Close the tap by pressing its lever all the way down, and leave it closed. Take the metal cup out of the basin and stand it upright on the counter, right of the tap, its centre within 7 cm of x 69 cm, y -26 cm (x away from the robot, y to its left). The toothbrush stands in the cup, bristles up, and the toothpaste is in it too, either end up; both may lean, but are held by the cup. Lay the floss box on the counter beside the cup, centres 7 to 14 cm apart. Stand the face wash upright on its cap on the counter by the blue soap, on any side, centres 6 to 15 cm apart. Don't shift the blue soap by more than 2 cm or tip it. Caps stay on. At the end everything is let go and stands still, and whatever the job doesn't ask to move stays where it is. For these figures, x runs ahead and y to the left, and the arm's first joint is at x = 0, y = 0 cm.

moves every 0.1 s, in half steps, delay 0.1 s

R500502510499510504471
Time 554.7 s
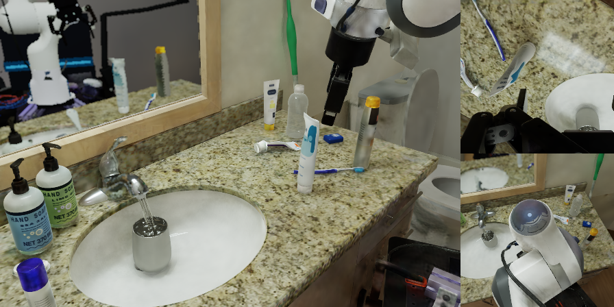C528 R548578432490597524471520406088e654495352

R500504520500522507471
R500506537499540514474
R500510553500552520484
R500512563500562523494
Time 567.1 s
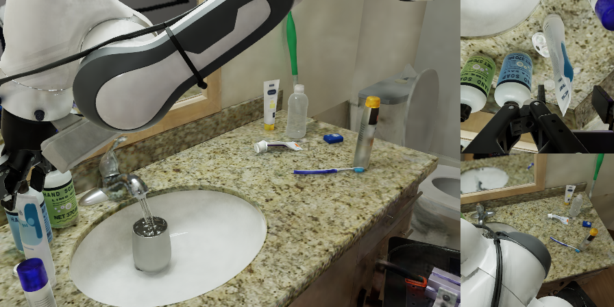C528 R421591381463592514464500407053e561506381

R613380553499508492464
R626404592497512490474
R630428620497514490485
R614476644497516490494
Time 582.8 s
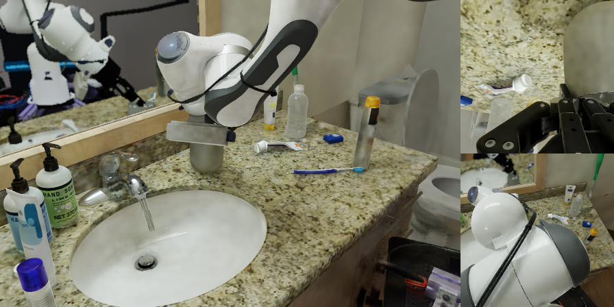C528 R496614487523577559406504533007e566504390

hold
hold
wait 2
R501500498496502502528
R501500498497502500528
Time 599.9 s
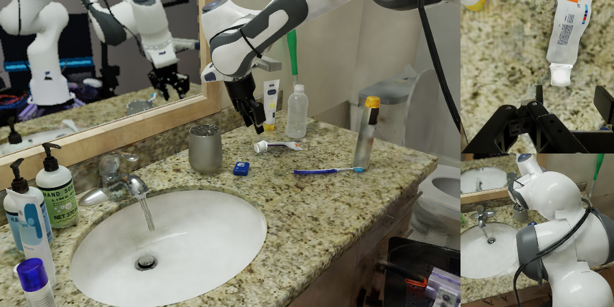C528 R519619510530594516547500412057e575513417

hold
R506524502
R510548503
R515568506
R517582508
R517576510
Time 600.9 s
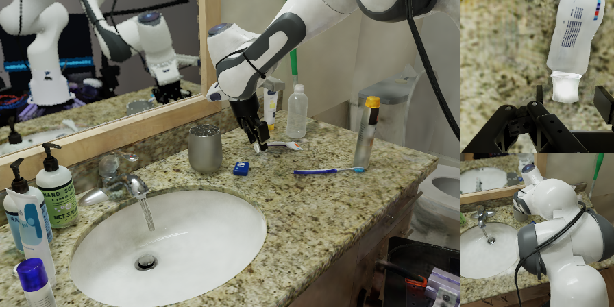C528 R522633512531594515547499412057e573518420

R505514504
R503508502503500500460
R503506502503500500460
R503506502503500500460
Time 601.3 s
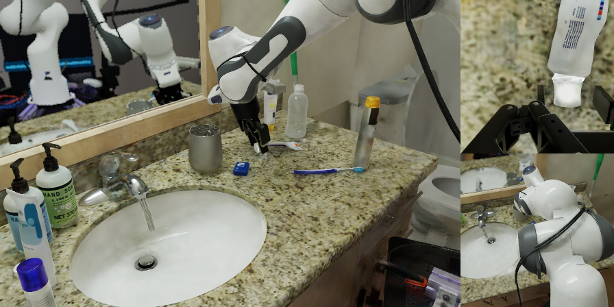C528 R523634512531594515547499412050e573518421

R503506502503500500460
R503506502503500500465
R502504501502502501471
R501504498500502500471
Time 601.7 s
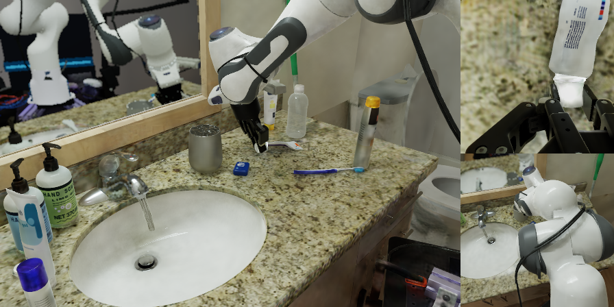C528 R523635513531594516548500412029e573518421

R501504498499502502471
R500504497
R500504497
R500504497
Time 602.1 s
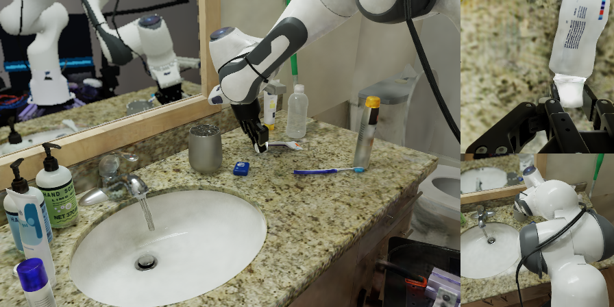C528 R523635513530594516547500412029e573518421

R500504497
R500504497
R500504497
R500504497
R500504497
R500504497
R500504497
R500504497
R500504497
R500504497
R500504497
R500504497
R500502497
R500504497
R500474497
R498444496498500503490
R490402490494498518490
R481362486489498532490
R474326478483494550490
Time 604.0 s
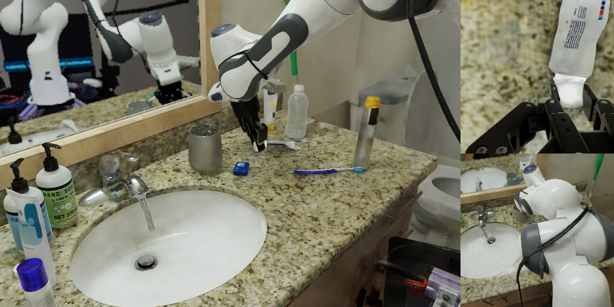C528 R521632512526595514546500411029e575516421

R472308474479492562490
R468308466477490570490
R464316461477490573490
R455330454477490573490
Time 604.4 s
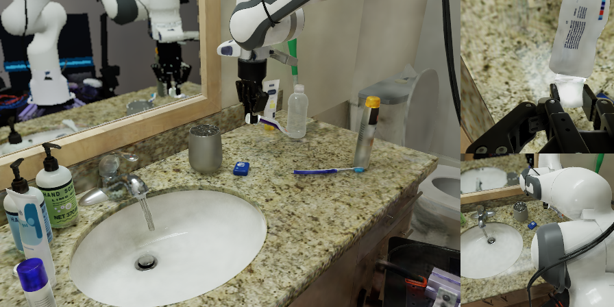C528 R515612510500600504545503411029e585507418

R446340449479490574490
R433348442479488574490
R427352437479488574490
R422368431479488574490
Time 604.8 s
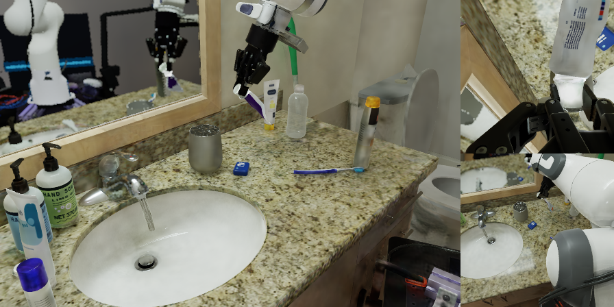C528 R505588504457590490542510410029e596499413

R417380427479486574490
R420410427481486571490
R420436430484488568490
R431464438488488556490
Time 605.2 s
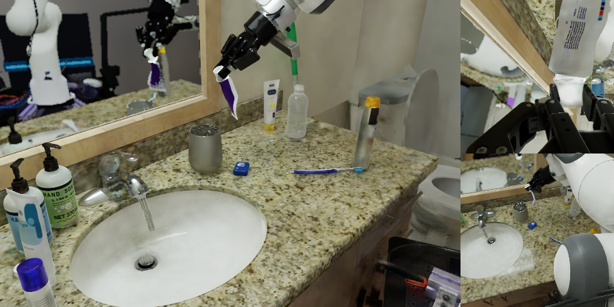C528 R492575495428566479539513409029e600497411

R440484447491488548490
R460484467498490533490
R476478482502490524490
R488468493506492515490
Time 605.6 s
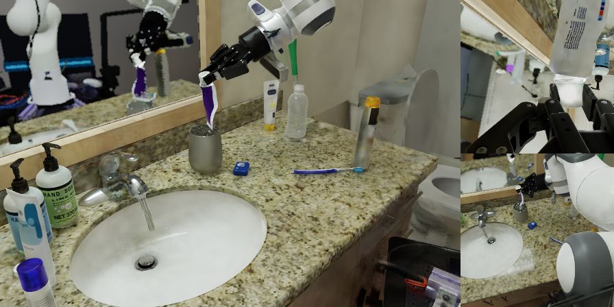C528 R484577488416548474537514408029e600498413

R492460497506492512490
R494458495507492510490
R494460495507492510490
R495464496507492508490
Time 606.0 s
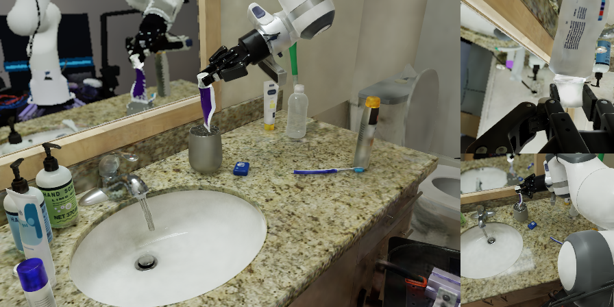C528 R484576488415546473537515408029e600498414

R497472500505496504490
R499482502
R502494501
hold
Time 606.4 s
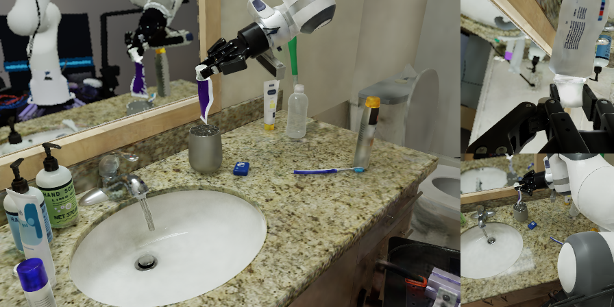C528 R483572487415544472539519410029e600498413

R503506500
R503506500
R503506500
R501506498
R500506497
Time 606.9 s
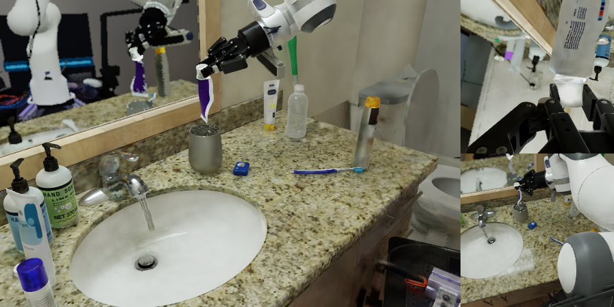C528 R483571488415544472539519410029e600498413

R500506497
R500506497
R498504499
hold
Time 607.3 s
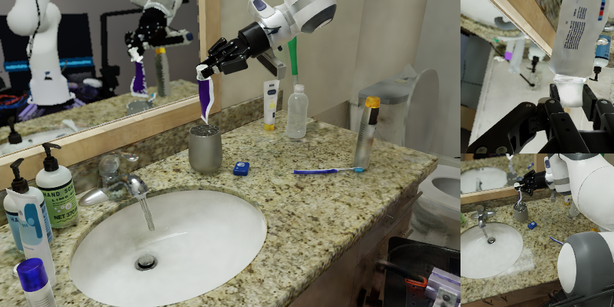C528 R483572487415544472539518410029e600498413

hold
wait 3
R499522502
R499542502
R499560502
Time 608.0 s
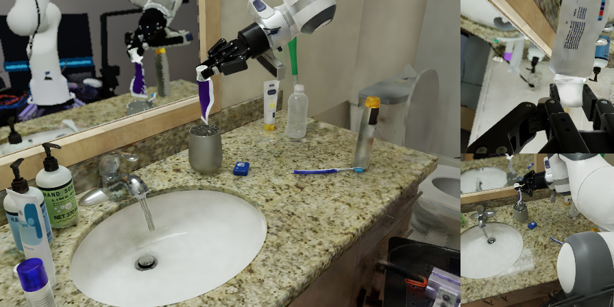C528 R483573487415544472539518410029e600498413

R498572506
R491584506504500498490
R485590506508500493490
R478598503510500487490
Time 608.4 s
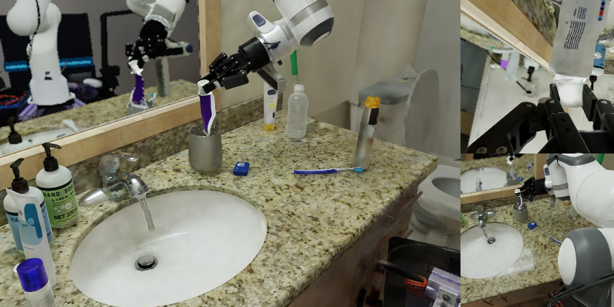C528 R484582486416545471540516410029e599500416

R472604501510500483490
R474594501510500483490
R475582504509500484490
R483552510507500490490
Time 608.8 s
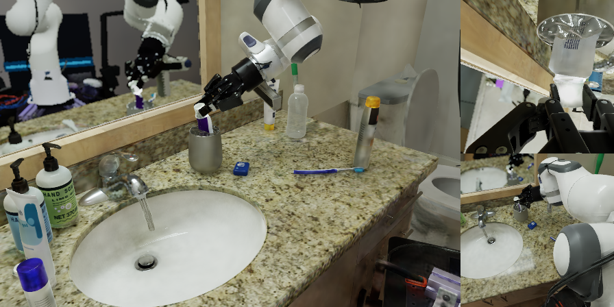C528 R481597485420553472541515410029e595504419

R489526514506502495490
R492508517504502498527
R494502518506502499527
R495502516506502499527
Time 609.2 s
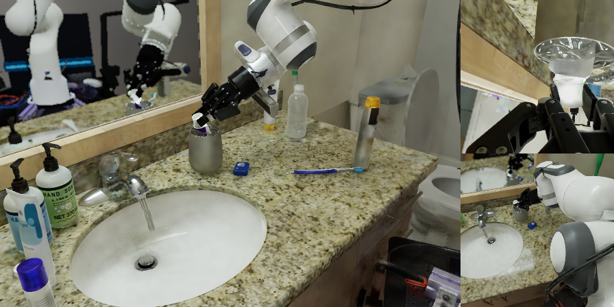C528 R480601484421555473542515410032e593505420

R494502515504502498521
R494502511503500500511
R492502507
R495504504
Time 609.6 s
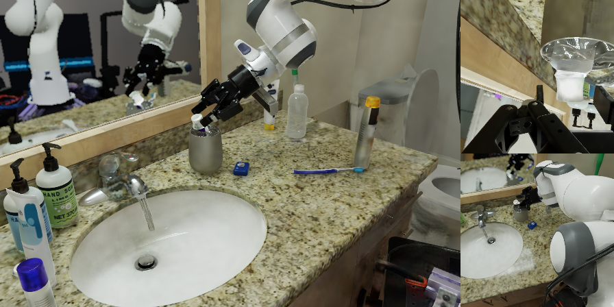C528 R480601486422556474542517411056e593505420

R496504502
hold
hold
hold
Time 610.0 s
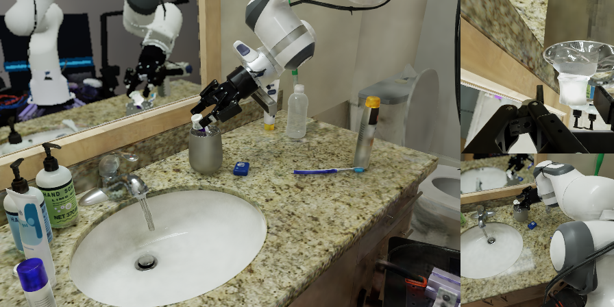C528 R479602486422556474542517411056e593506421

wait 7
R528482509
R554464515
R601464516501508486483
R638466506500512473483
R669496482501520453486
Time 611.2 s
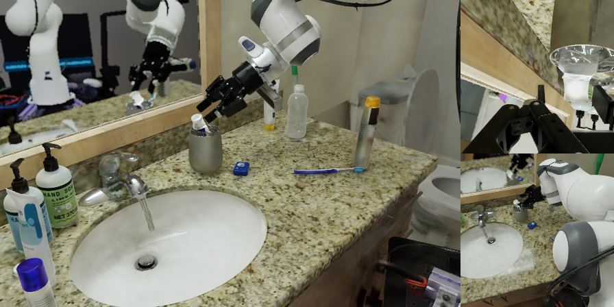C528 R485600491423559477540517410048e595504419

R682522457501526438500
R688544444503532427500
R687556438505536424500
R687558438506538422500
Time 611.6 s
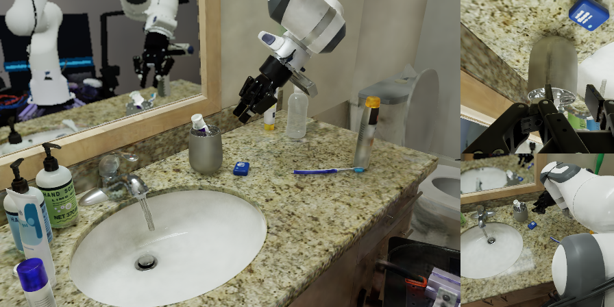C528 R506603491438577484534508406040e599497411

R687558441507538425500
R679556445507538428500
R671552449508536433500
R644544456507530445500
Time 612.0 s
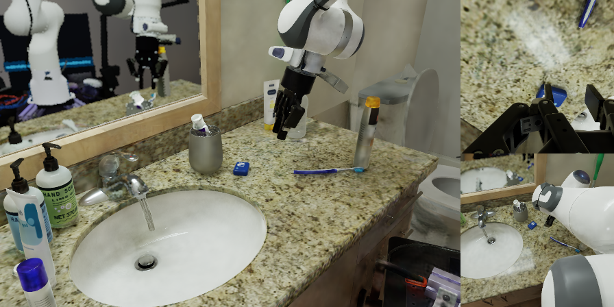C528 R535614485476597496516500401040e601491399

R620534460504526455500
R581520469502518474500
R551508476501512486500
R530498480499506494500
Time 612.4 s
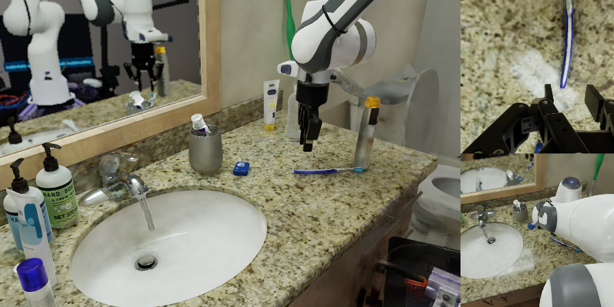C528 R549619482498600500504500400040e602489396

R522494481
R519494482
R519494482
R516496482
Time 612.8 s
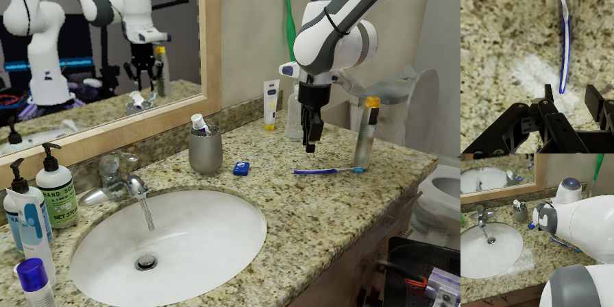C528 R551620481499600501503501400040e603489396

R511496486
R504498491
R501498496
hold
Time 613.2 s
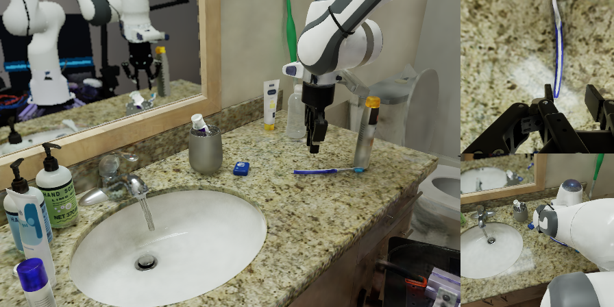C528 R553619479500600501502501400040e603488394

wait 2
R499528504
R498554506498502499500
R498576506
R496590512
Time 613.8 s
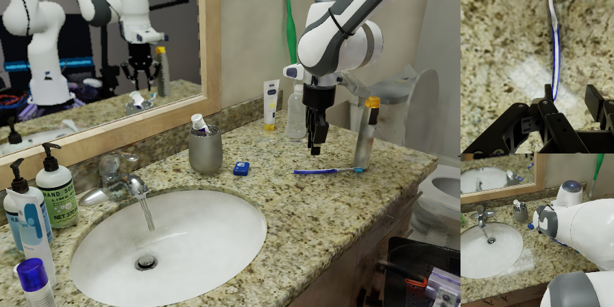C528 R553621478500600499502499400040e603489395

R494586515
R494578515
R492562517
R491548516
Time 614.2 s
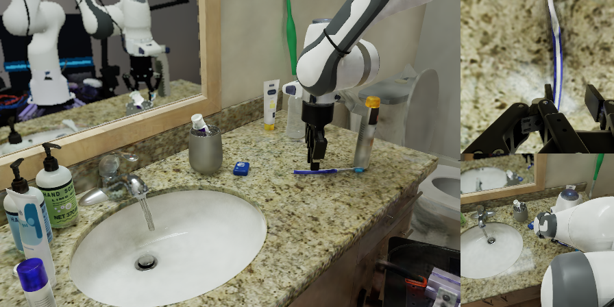C528 R554631478501600498501498400040e600491401

R491532516
R491522516
R491514516506500502460
R492512517506500502460
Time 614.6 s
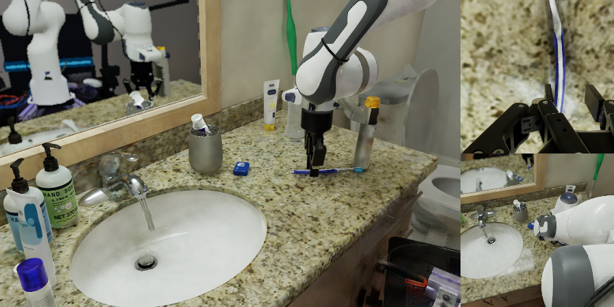C528 R554635478501600498501498400038e599493403

R494512515503500502462
R493512512503500502472
R494512511502500501482
R496510509502500501490
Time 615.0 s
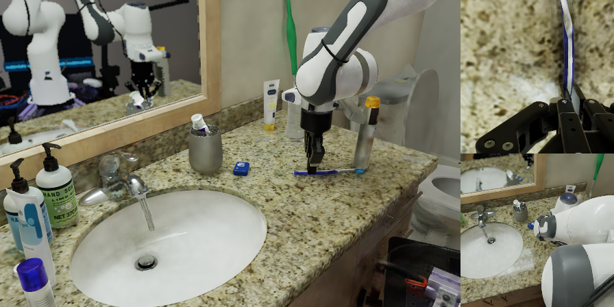C528 R553635479500600499501499400009e599493403

R498510506500500500491
R499510504500500500491
R498510503
R499510502
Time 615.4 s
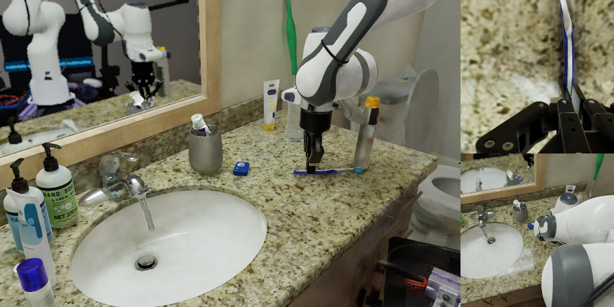C528 R553635480500600500501500400009e599493404

R499510502
R499510502
R500510500
R500510500
R500510500
R500510500
R500510500
R500510500
R500510500
R500510500
R501510498
R501510498
R501510498
R501510498
R501510498
R497486490
R496460482498504499491
R485458446498510499491
R476454412498516499491
R474458385498518499491
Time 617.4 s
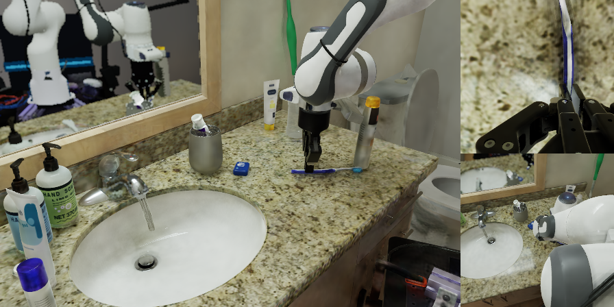C528 R551634479500600501498501400009e599493403

R477464370498520499491
R487476390500516500491
R498488416500514500491
R507502448502508501491
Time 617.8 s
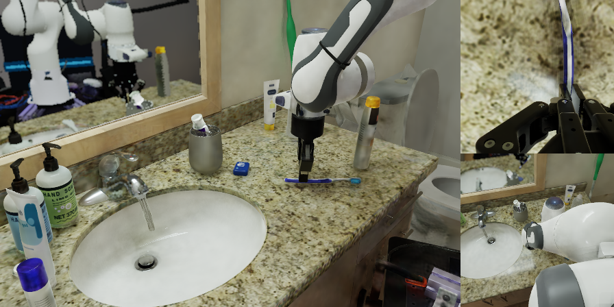C528 R546633464501600499490499401009e599490396

R510512467502506501491
R509506482
R507500488
R506498489500500500531
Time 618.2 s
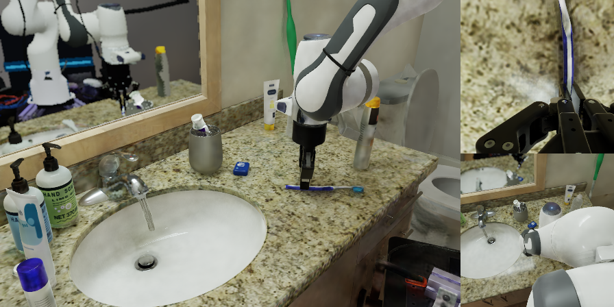C528 R546635460500600500487500401009e599489395

R507498488500500500531
R507498488500500500530
R506496489500500500521
R503492492502500501512
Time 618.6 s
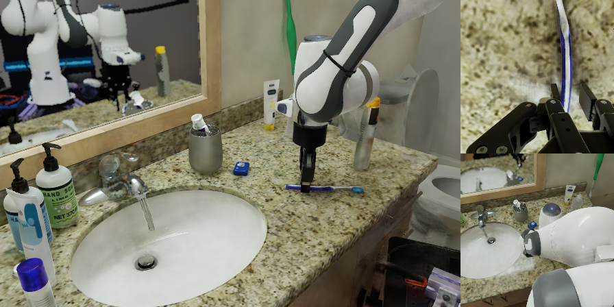C528 R546636460501600499487500401032e599489395

R501490496
R501488496
R502488497
R504490498
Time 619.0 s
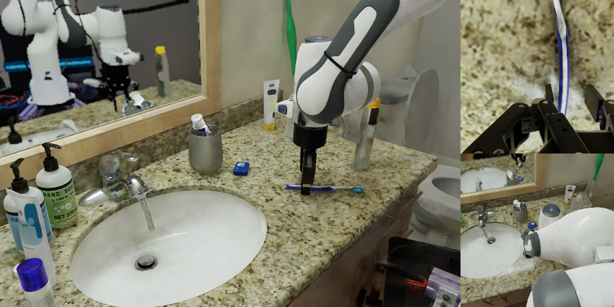C528 R546636459500600500487500401039e599489394

R503494500
R503498500
hold
hold
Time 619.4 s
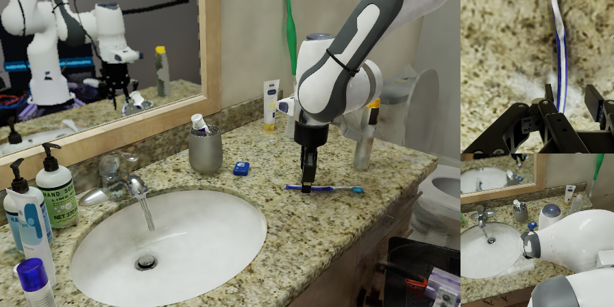C528 R546635459500600501487501401039e600489393

hold
hold
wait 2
R508484499500502510500
R521468498502504521500
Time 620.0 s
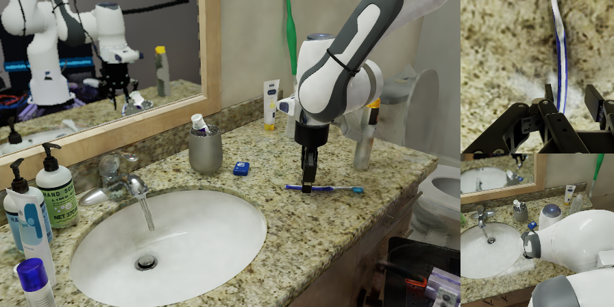C528 R547635459500600500486500401039e600488393

R552458501506506539500
R580452503511506551500
R600460503513496560500
R610468503513484565500
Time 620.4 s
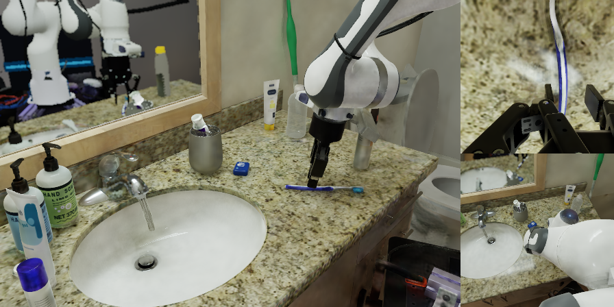C528 R551631459482598500481497402039e604487388

R599478505515472564500e556490469
R584486505513464565500e546496495
R556496505511464558500
R532504507511466551500
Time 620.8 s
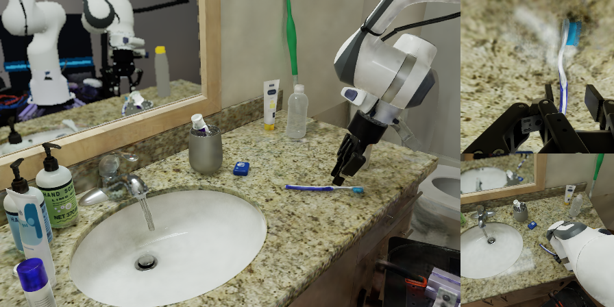C528 R565630459459591501489496401039e610485384

R507516510511476536500
R486530512508486519500
R473534512504490508500
R469534514502494504500
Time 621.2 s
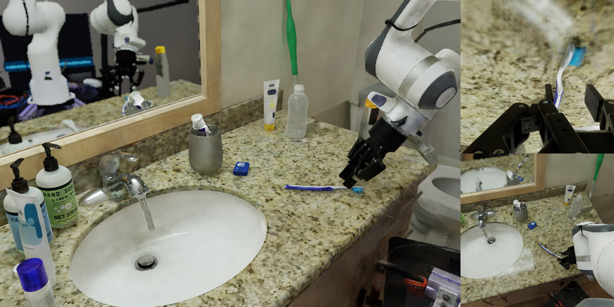C528 R568631458444583499499499400039e612485387

R475526516503494502500
R482516517
R488510516503496502460
R491506516503498502460
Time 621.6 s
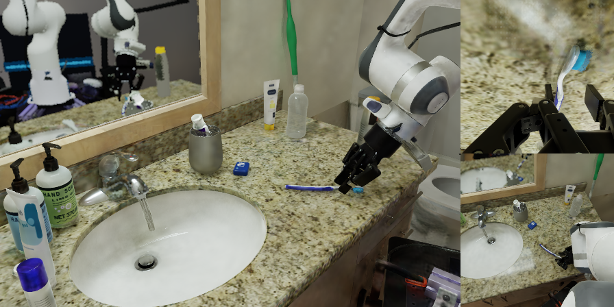C528 R566634458443582498501499400038e610486391

R491504516503498502463
R491504516503498502473
R493506512502498501483
R496506509500498500493
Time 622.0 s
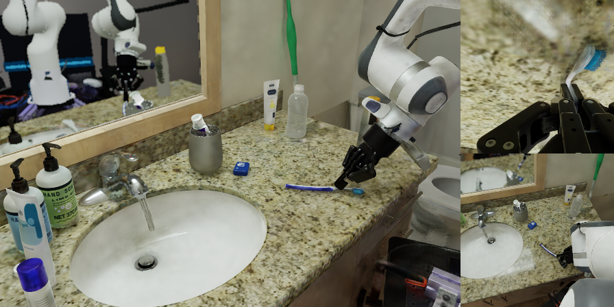C528 R565634459443582499501500400005e609487391

R499506504500498500495
R502506501500500500495
R504506498500500500495
R505506496
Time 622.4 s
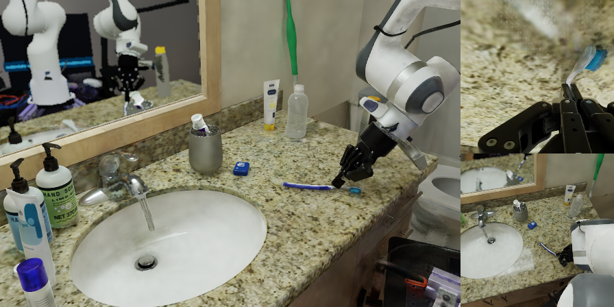C528 R564634460442582499502500400004e609487392

R505506496
R505506496
R505506496
R505506496
R505506496
R505506496
R505506496
R505506496
R505506496
R505506496
R505506496
R505506496
R505506496
R505506496
R505506496
R505506496
R497476488498500496495
R488448479497502498495
R474410478486510492495
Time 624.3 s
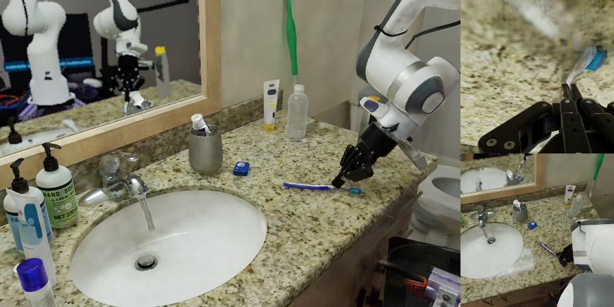C528 R564634460442582499502500400004e609487392

R461372478477520490495
R449344491464534485495
R443332499456546482495
R446332509448554479495
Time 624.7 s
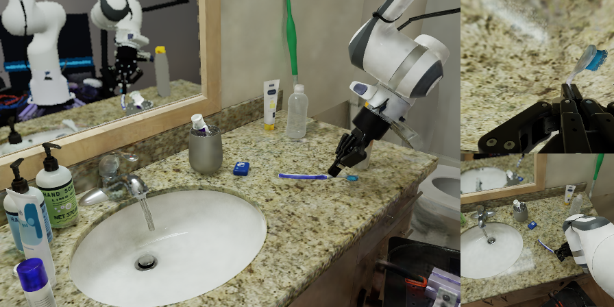C528 R559623459447585492494486401004e612485384

R451338518442558474495
R454348525439558471495
R454358531437558470495
R449374534437556470495
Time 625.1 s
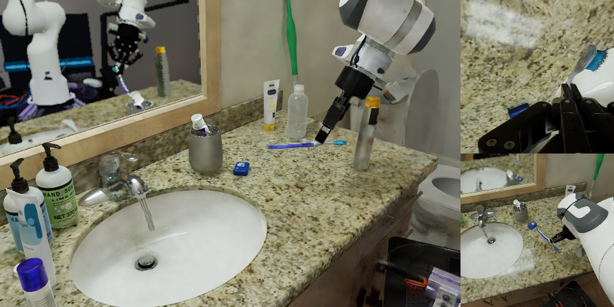C528 R551602460452586480467461414004e615484377

R443388539437556467495
R434404545437554467495
R426414552435554466495
R417426557435552466495
